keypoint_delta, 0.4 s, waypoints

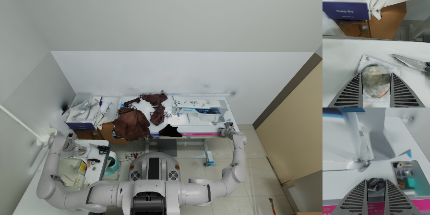R 592 1212 756, 3 74 67, 100 0 -4, 44. L -666 1202 538, -1 96 29, 100 0 3, 70. Camera 1233, 1 77 64, 100 -1 0

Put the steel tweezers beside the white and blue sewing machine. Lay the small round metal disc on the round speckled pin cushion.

R500501500485500501518499499 L500500499518500502482500501
